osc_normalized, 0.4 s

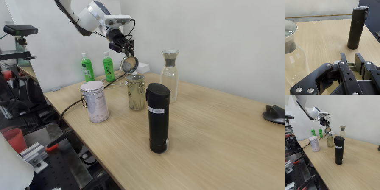R 540 156 262, -15 -90 -41, -99 16 1, 21. Camera 122 -401 396, 58 67 -46, 74 -67 -6

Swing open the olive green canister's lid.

[-0.004, 0.037, -0.005, -0.073, 0.005, 0.035, 1.00]
